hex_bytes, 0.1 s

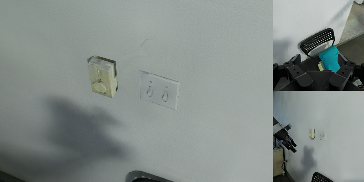R -20 819 344, 38 79 49, 65 15 -75, 85. Camera 1230, 0 74 67, 100 0 0

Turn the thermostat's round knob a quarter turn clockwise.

8506B38438629057A1005
